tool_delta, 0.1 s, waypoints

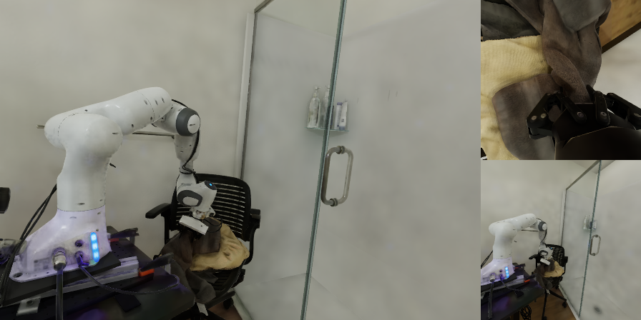R -238 584 1213, -34 91 23, -93 -36 3, 60. Camera 518, 1 12 99, 100 -7 0

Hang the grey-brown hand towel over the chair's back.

R522504486500500500461
